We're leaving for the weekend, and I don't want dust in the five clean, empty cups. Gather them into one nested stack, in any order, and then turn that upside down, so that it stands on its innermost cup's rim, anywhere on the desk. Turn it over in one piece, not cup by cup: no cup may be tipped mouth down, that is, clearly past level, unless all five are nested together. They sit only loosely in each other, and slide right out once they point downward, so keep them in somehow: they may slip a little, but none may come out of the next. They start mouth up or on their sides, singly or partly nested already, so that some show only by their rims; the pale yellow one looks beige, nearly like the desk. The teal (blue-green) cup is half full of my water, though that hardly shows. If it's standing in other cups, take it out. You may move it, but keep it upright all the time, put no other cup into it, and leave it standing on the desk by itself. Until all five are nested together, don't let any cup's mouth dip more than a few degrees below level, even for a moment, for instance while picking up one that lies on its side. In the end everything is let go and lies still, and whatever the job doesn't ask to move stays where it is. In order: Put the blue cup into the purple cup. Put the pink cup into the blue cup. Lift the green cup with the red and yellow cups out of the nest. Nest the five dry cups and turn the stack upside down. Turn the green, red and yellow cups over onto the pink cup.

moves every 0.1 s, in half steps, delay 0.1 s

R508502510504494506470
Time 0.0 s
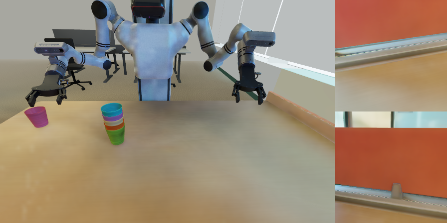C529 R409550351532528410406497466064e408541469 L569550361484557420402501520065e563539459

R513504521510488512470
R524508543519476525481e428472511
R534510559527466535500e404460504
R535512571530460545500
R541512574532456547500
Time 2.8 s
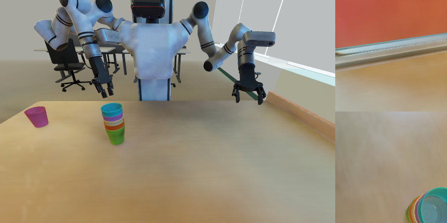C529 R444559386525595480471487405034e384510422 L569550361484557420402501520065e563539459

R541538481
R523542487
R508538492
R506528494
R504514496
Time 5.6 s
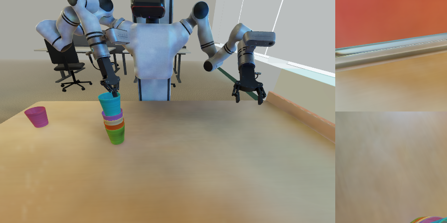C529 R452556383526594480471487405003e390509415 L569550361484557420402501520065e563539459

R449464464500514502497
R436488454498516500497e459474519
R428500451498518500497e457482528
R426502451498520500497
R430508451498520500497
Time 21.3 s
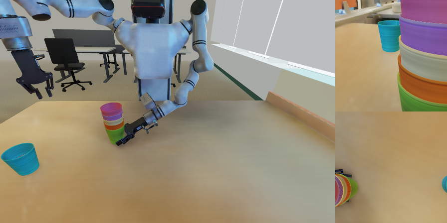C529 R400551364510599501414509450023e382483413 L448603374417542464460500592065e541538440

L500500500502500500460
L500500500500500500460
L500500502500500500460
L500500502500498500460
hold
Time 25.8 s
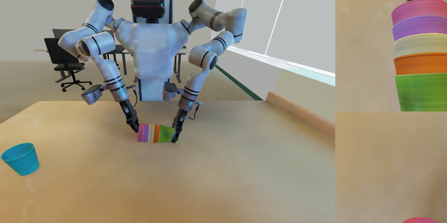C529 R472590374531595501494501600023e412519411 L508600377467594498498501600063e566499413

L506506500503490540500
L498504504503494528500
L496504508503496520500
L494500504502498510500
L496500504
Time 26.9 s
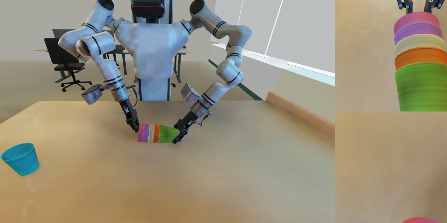C529 R472590374530595501494501600023e412519411 L509601377442581497494500600062e575510423

L498500502500500500460
L500500502500500500460
L500500500500500500460
hold
hold
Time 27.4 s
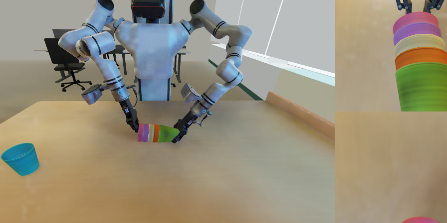C529 R472590375530595501494501600023e412519412 L509601377442581497494500600060e574510423

R496504500502502494500 L500492498500500492490
R494506500503502486500 L498484500501500484490
R486508497501504480500 L496474496497504478490
R484506497501504476500 L494468490495506474490
R480506499501510478500 L489462480483514471490
R480504499501518482500 L487458474473520469490
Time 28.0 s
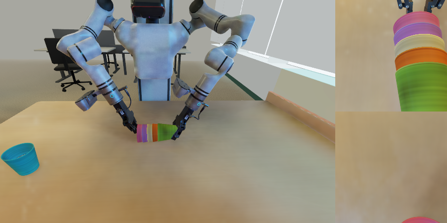C529 R470591375544590502495500600023e406523417 L508596377457590497495501600060e573500417

R480504501501522482500 L483456467465528469490
R480506501501524482500 L479454461459534470490
R480508505499528482500 L471456463455540472490
R482508507497528482500 L469458465453544474490
R484512511497528484500 L465462469453548480490e484500493
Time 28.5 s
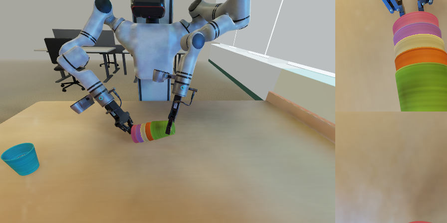C529 R466593375558581491516500599023e398530431 L504586369479594473525532591060e565486409

R486510509497530484500 L465466473453550482490e496522500
R488510512497530484500 L465474481454546486490
R488512512497528486500 L463476485456548488490
R490512512494528488500 L462478491458550490490
R492512512492528488500 L460478495458552492490e533548525
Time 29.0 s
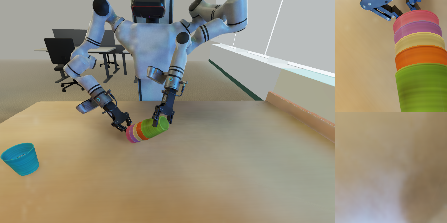C529 R463595378563572472540500592023e397537452 L495578362473579445565557551060e565490410

R495514516494528488500 L460482501460554495490e545556536
R495514516494528488500 L462484503464550497490
R495514516492526488500 L464486507466552497490
R495514514492526488500e519494571 L466484507464552497490e557592584
R493508520492526488500e509486572 L472492513470546501490e543574576
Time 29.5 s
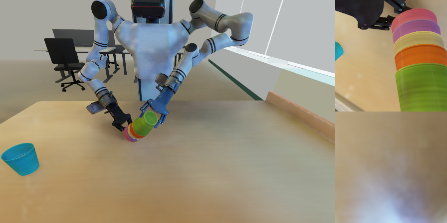C529 R462598382562563453560501580023e405540472 L484571361447560439580559489060e575501419

R483504525490526490500 L467494521474548501490
R471490535492522490500 L467490521472550499490
R466476541494516490500e488466566 L469488521468552497490
R463466537496508496500e468462551 L471490527470550495490
R461460535 L469492531470548493490
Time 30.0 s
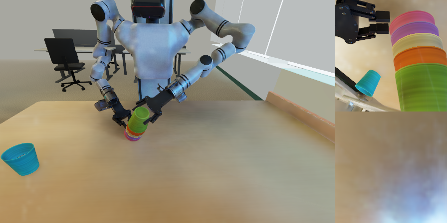C529 R458595390558553438572500569023e406534490 L476569366423545455564547439060e580508427

R463458535 L469494535468540489490
R463458537 L470496541468534487490
R463456537 L470498543471520485490
R463456539 L472502541473506481490
R467464533 L477504537479500485490
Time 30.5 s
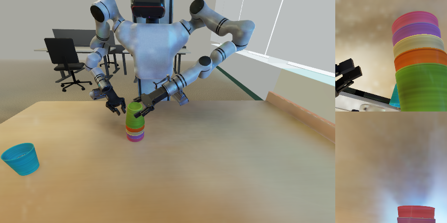C529 R450583398558552438573500568023e400525499 L468568375418545465546517413060e578507424

R473472527 L481504527482498489490
R479478521 L485506519488498492490
R483482517 L487502520490500494490
R490492510 L492500512494500498490
R496500504 L494500506
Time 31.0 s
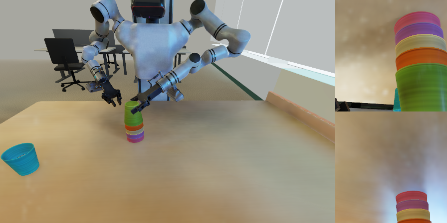C529 R445576403558553438573500568023e398518505 L465569381422547458547500412060e577514429

L498498502
hold
hold
L498498502500500500514
hold
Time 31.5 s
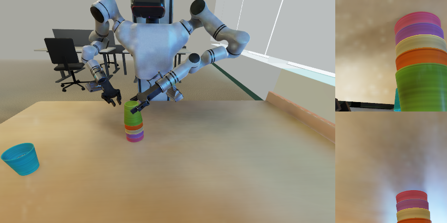C529 R444576404558553438573500568023e398517505 L464569381422547458548500412060e577515429

hold
hold
hold
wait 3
L510492504
L520482511
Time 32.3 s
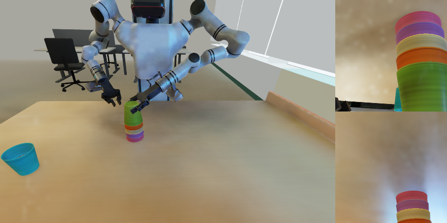C529 R444576404558553438573500568023e398517505 L464568382422547458548500412063e578514430

L536472513
L545464518
L553450520
L555440520e553448534
L549444516e545454534
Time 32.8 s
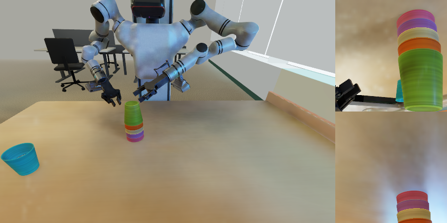C529 R444576404558553438573500568023e398517505 L473557387422546458547499412063e587506433

L543458516
L532472509
L524480505
L512490502
L506498500
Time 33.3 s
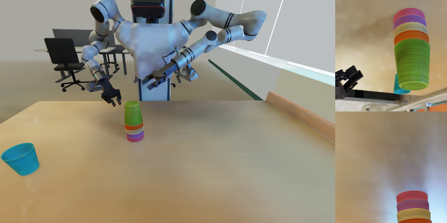C529 R444576404558553438573500568023e398517505 L480547390422547458547500412063e594496438

hold
hold
hold
hold
hold
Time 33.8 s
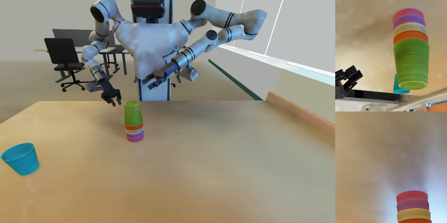C529 R444576404558553438573500568023e398517505 L481547390422547458548500412063e594496438

hold
hold
hold
hold
hold
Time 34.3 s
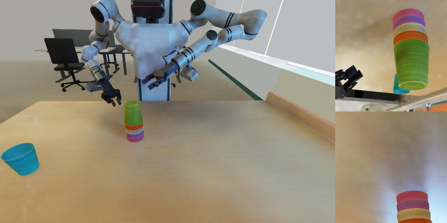C529 R444576404558553438573500568023e398517505 L481547390422547458548500412063e594496438

hold
hold
hold
hold
hold
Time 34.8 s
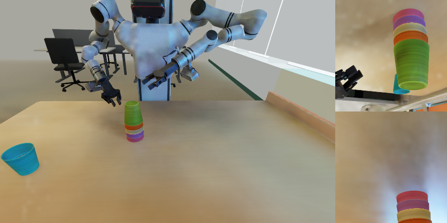C529 R444576404558553438573500568023e398517505 L481547390422547458548500412063e594496438

done
